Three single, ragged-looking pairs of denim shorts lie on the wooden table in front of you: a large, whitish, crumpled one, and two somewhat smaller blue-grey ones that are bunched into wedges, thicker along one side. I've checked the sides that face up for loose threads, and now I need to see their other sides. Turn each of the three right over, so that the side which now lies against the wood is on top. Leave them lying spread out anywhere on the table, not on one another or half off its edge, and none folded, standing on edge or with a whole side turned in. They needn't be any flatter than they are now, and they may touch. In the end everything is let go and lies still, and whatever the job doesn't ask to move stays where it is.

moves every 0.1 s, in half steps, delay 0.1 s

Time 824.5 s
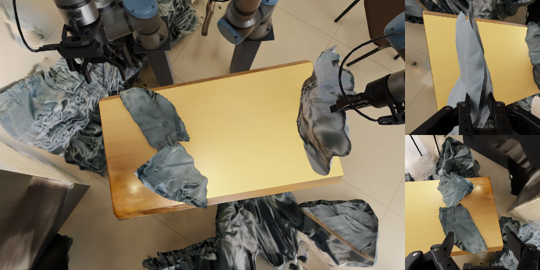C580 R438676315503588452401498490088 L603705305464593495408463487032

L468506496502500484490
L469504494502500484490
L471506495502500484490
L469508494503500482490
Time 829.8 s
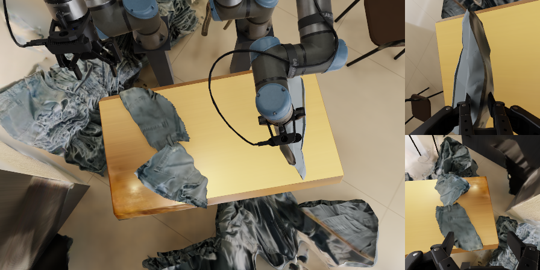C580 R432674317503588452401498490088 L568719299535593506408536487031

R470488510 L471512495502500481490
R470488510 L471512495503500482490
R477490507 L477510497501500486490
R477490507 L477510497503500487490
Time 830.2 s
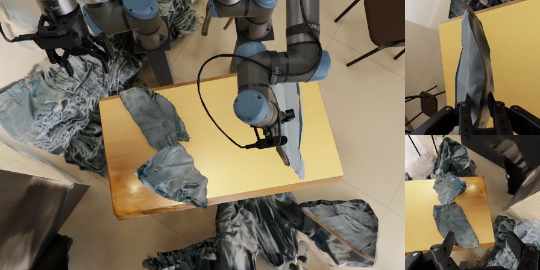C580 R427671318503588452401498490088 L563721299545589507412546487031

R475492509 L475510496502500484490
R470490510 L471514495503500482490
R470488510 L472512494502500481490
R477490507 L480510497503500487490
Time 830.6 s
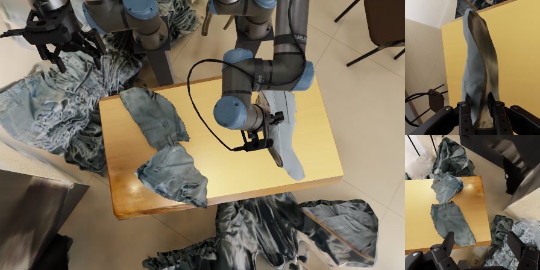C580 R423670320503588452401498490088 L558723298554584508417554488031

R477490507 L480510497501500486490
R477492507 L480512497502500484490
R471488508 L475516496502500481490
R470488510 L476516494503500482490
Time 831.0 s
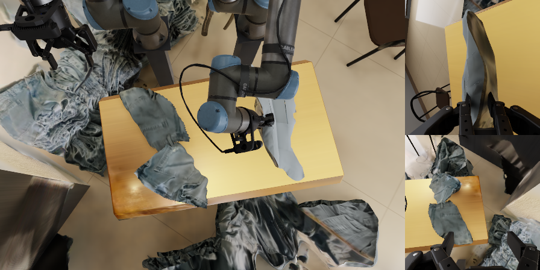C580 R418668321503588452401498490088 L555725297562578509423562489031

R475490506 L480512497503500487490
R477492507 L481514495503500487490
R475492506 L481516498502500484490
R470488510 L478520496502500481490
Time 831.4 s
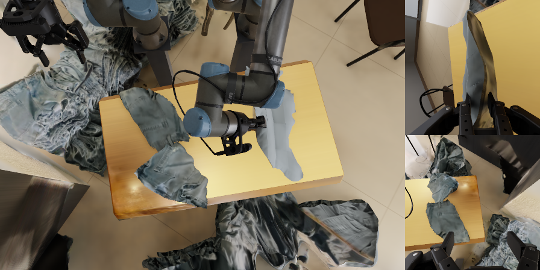C580 R414666323503588452401498490088 L551728297569572511429570490031

R470488510 L478520496502500481490
R477490507 L482516497503500487490
R477492507 L484516498503500487490
R474492508 L484516498504500485490
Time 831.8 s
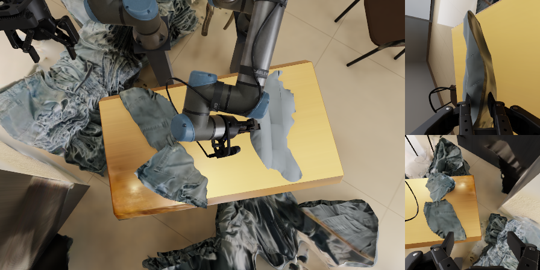C580 R408664324503588452401498490088 L547731296576564512437577491031

R470490510 L482522497502500481490
R471488508 L482522497503500482490
R477490507 L486518499501500486490
R480492507 L487516497503500487490
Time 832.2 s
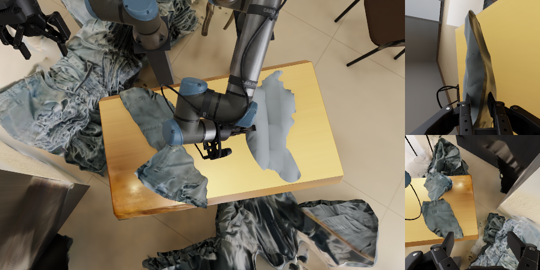C580 R404663326503588452401498490088 L544734295582556513445583492031

R480494507 L490516500501500488490
R480492507 L490516497501500488490
R481492505 L491514498501500488490
R484492505 L491514498503500490490
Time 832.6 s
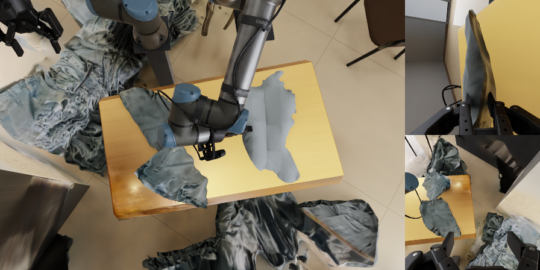C580 R400661327503588452401498490088 L542737295586549513451587493031

R484494505 L493514500502500491490
R486494505 L493512500500500493490
R489496504 L496508499500500493490
R494498501 L496508499502500494490
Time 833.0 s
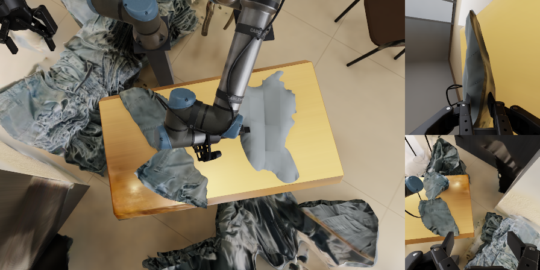C580 R397660328503588452401498490088 L541739295589544514456590494031

L497510500502500494490
L497512500500500493490
L497510500500500493490
L498508499
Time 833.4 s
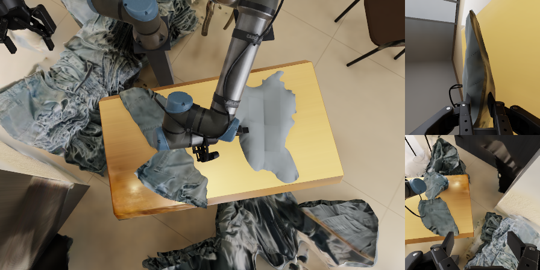C580 R397660328503588452401498490088 L540741295590540514460591494031

L498506499501500496490
L498506499
L497506500501500496490
L499506502
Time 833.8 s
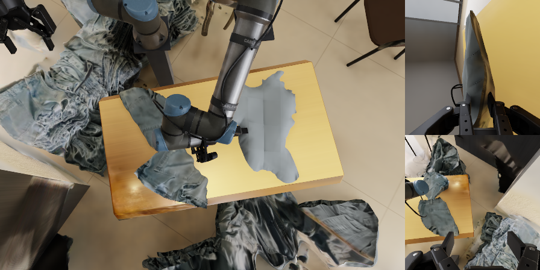C580 R397660328503588452401498490088 L540742295591538514462592495031

L499506502501500496490
L500506500
L498508499501500496490
L498506499
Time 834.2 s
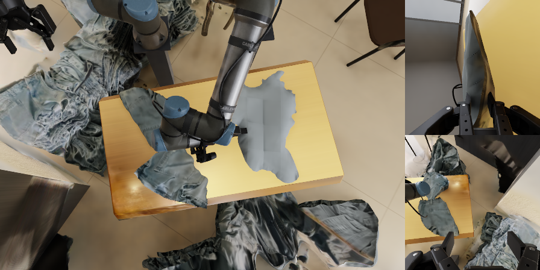C580 R397660328503588452401498490088 L540743295592536514464593495031

L498506499501500496490
L499504502
L499506502501500496490
L499506502
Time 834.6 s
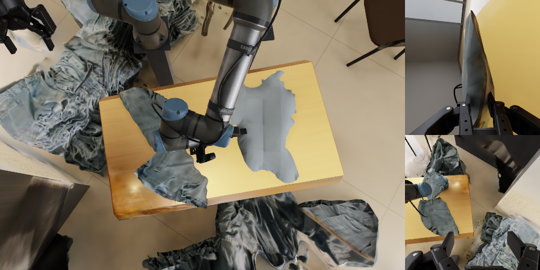C580 R397660328503588452401498490088 L539744295593534514466594495030

L500506500
hold
hold
hold
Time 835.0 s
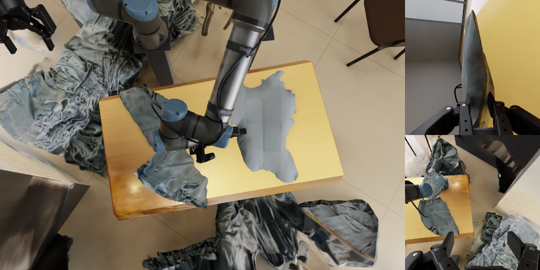C580 R397660328503588452401498490088 L539744295593533514467594495030

hold
hold
hold
hold
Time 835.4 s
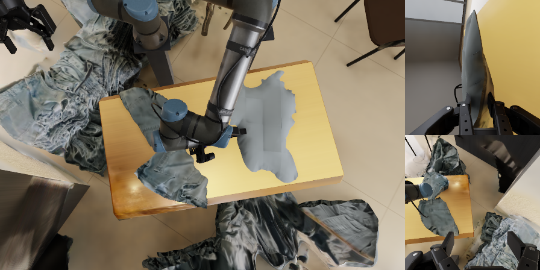C580 R397660328503588452401498490088 L539744295593533514467594495030

hold
hold
hold
hold
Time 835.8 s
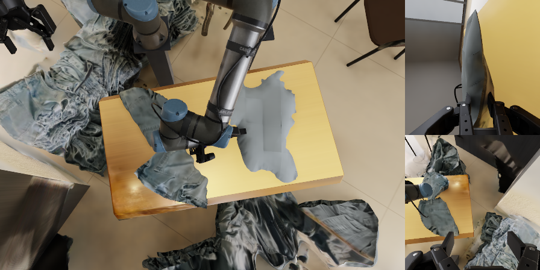C580 R397660328503588452401498490088 L539744295593533514467594495030

hold
hold
hold
hold
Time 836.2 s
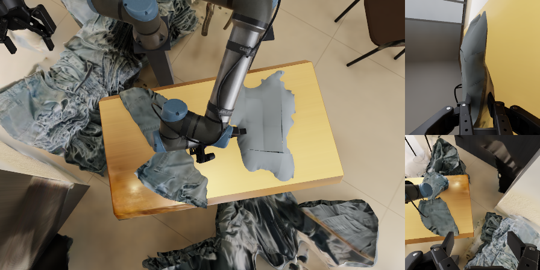C580 R397660328503588452401498490088 L539744295593533514467594495030

hold
L510500503
L522500504
L532498507
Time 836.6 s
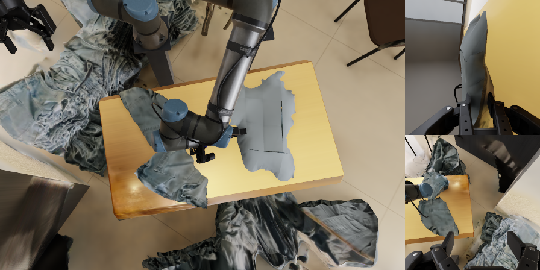C580 R397660328503588452401498490088 L540745295593533514467594495030

L531496506
L531496506
L531498506
L532498507
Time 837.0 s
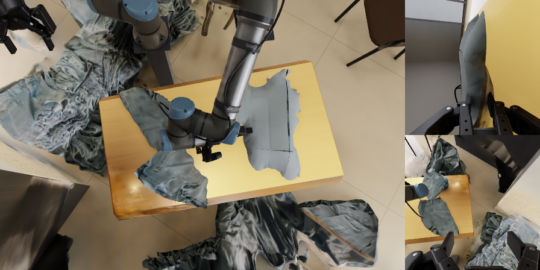C580 R397660328503588452401498490088 L546745296593533514467594496030

L531498506
L519498505
L518498503
L516498505
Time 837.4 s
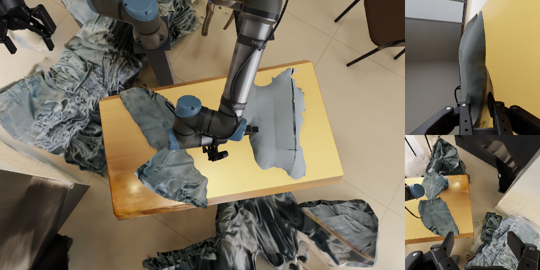C580 R397660328503588452401498490088 L550745297593533514467594496030

L524496506
L521496506
L519496505
L516498505
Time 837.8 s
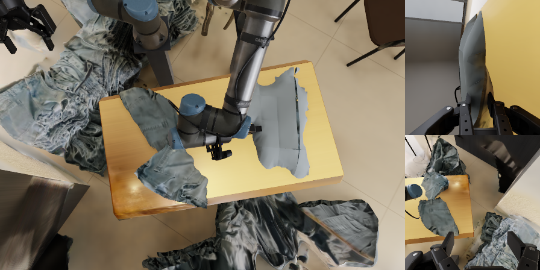C580 R397660328503588452401498490088 L554745297593533514467594496030

L513498503
L512498501
L510498503
L512498504
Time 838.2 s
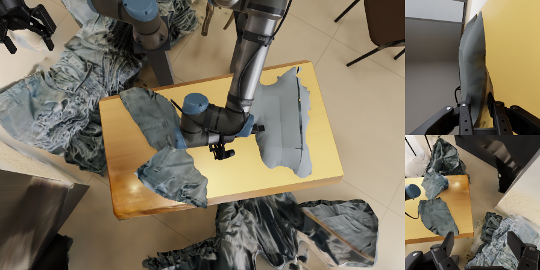C580 R397660328503588452401498490088 L556745298593533514467594496030

L510498503
L509498502
L509498502
L508498503
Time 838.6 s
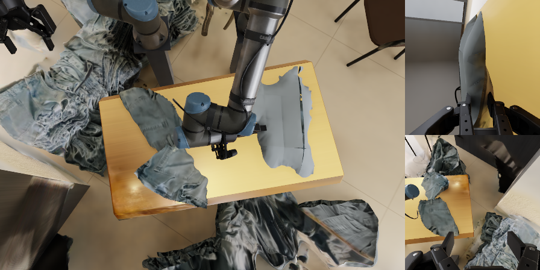C580 R397660328503588452401498490088 L558745298593533514467594496030

L508496503
L506498502
L506498502
L506498502
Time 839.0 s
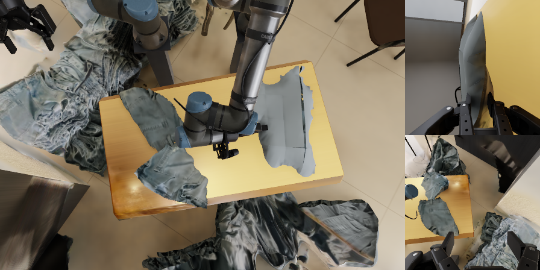C580 R397660328503588452401498490088 L559745298593533514467594496030

L506498502
L506498502
L506498502
L506498502
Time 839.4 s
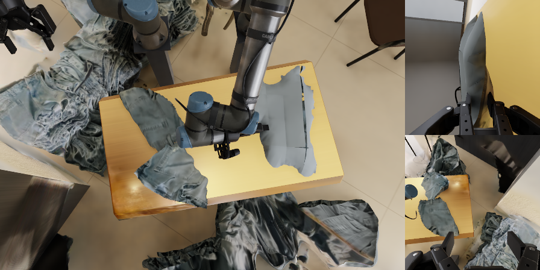C580 R397660328503588452401498490088 L560745298593533514467594496030

L506498502
L506498502
L506496502
L503496502
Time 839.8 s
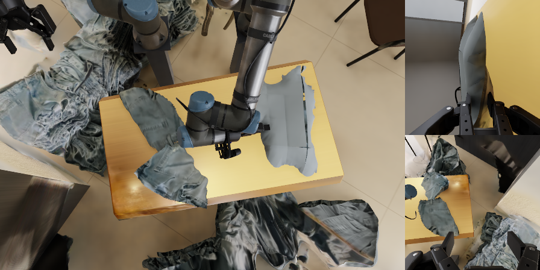C580 R397660328503588452401498490088 L561745299593533514467594496030

hold
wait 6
L490500497
L480500497
L469504494
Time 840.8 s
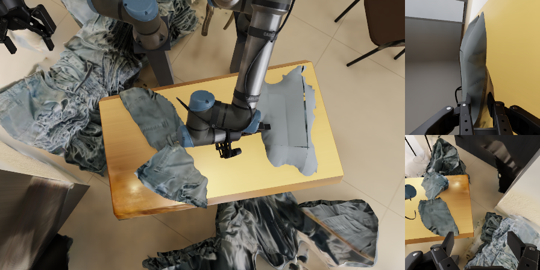C580 R397660328503588452401498490088 L560744299593533514467594495030

L469506494
L476508494501500498514
L484506495501500498514
L487504497501500498527
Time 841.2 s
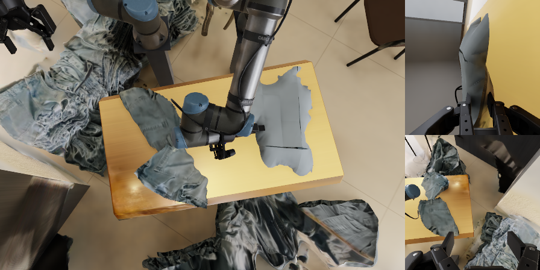C580 R397660328503588452401498490088 L556745298593533514468594496033

L485502496500500500521
L478500496499500502517
L472498494499500504505
L468496493500500507505
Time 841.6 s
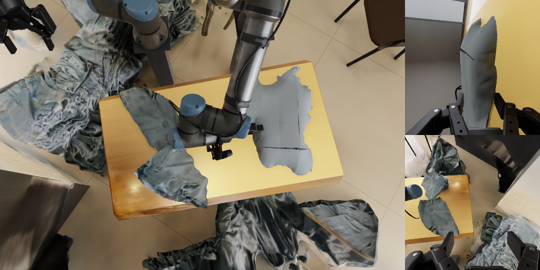C580 R397660328503588452401498490088 L553745297593533514467594495059

L469496494501500506500
L469492494498500509500
L469490494497500513500
L468488496498500516500
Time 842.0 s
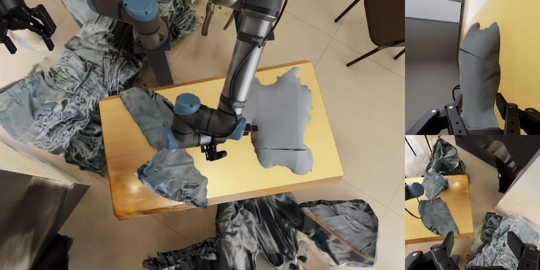C580 R397660328503588452401498490088 L548743296592537514463593495061

L469486494498500516500
L468486496498500516500
L474488495496500515500
L471488498495498519500
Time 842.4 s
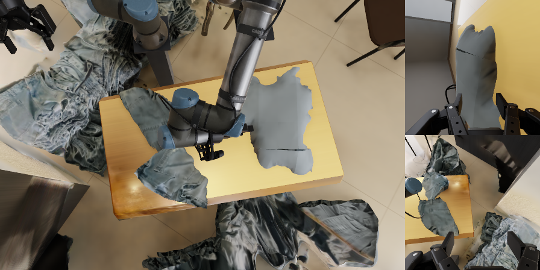C580 R397660328503588452401498490088 L542741296587547514453588494061

L472486501494498521500
L468484503495496526500
L479488501495498519500
L474488505495496526505
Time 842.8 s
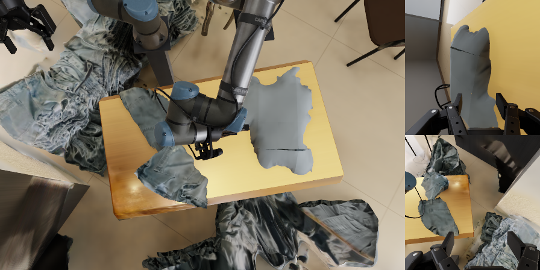C580 R397660328503588452401498490088 L538739296581558513443582490061

L470484507492496534505
L460480512490492543507
L462480513489492544500
L462480513490492543505
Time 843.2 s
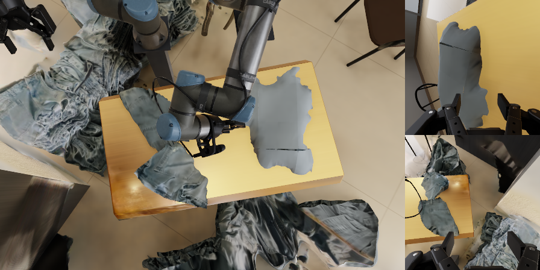C580 R397660328503588452401498490088 L532736298566574513428567484067

L465480513490494543500
L474486508494496531505
L486492505495498519500
L493498502498498509500
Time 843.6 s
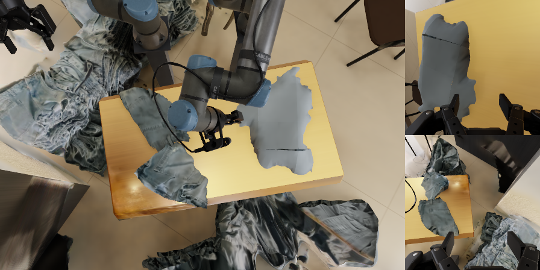C580 R397660328503588452401498490088 L526733300547588510415548478072

L493498502498498506500
L494498501498498506500
L494496501498500506500
L496496502498500506500
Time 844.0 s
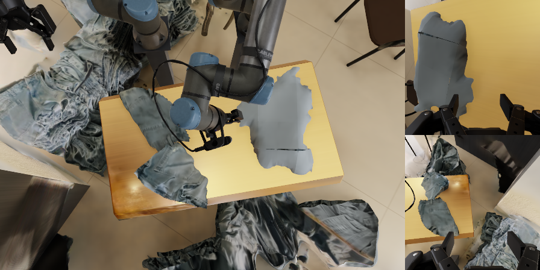C580 R397660328503588452401498490088 L525732300543590510413544477073

L494498501500500507500
L494498501498498506500
L496498499498498506500
L494498501498498506500
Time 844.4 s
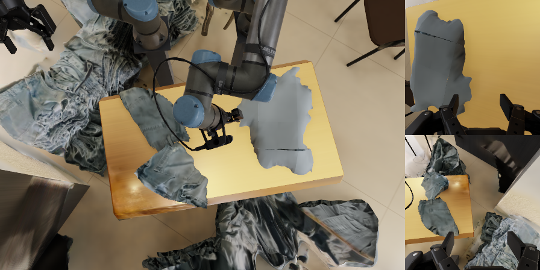C580 R397660328503588452401498490088 L524732301539591509412540476073

L494498501500500507500
L494498501500500507500
L496498502
hold
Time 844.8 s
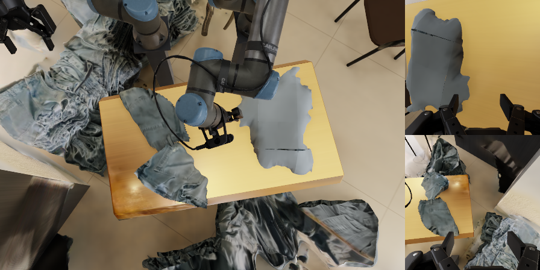C580 R397660328503588452401498490088 L523731301536593509410537475073

hold
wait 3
L488502506496498512500
L480504513493496522500
L475504516489494527500
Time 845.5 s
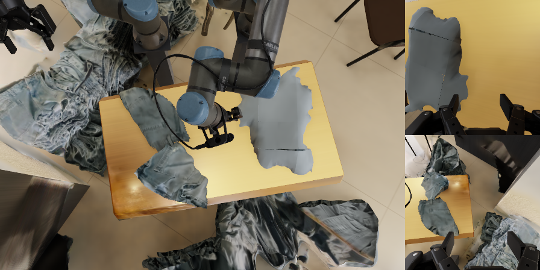C580 R397660328503588452401498490088 L522732302532594508409533474073

L477502517490496525500
L474502518489496527500
L477502517492496527500
L475504516490494525500
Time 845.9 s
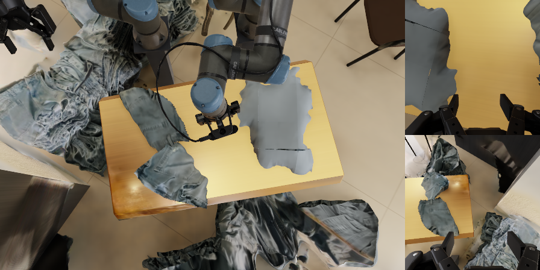C580 R397660328503588452401498490088 L517732305515599502406515470073

L475504516490496525500
L477504517490496525500
L477502517492496527500
L475502516491496528500
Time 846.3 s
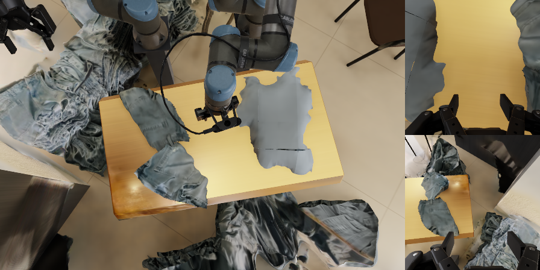C580 R397660328503588452401498490088 L512733308499600497406498467073

L475502516490496525500
L475502516490496525500
L474504518490494525500
L477504517490496525500
